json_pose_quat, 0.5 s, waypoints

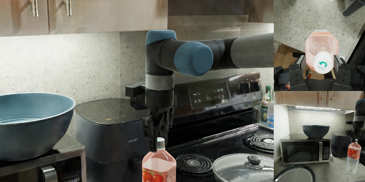R 477 -21 296, 1 0 -100, 13 -99 0, 49. Camera -36 686 648, 62 -75 -23, -77 -64 0
{"arm": {"position": [0.477, -0.021, 0.296], "rotation": [0.001, 0.998, 0.066, 0.005], "gripper": 0.049}}

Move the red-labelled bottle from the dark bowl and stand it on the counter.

{"arm": {"position": [0.461, -0.021, 0.377], "gripper": 0.085}}
